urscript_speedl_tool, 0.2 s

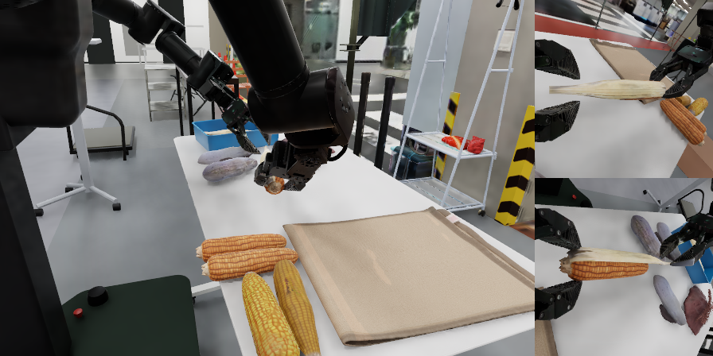R 17 333 726, -22 68 70, 97 25 6, 43. L -9 317 950, 54 51 -67, -71 70 -4, 33. Camera 426, 0 40 92, 100 0 0

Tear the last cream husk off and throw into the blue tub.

speedl(in_tool([0.000, 0.000, 0.000, 0.00, 0.00, 0.00]), a=5) # right
rq_move(165) # right
speedl(in_tool([0.003, 0.003, 0.027, 0.00, 0.00, 0.00]), a=5) # left
rq_move(168) # left
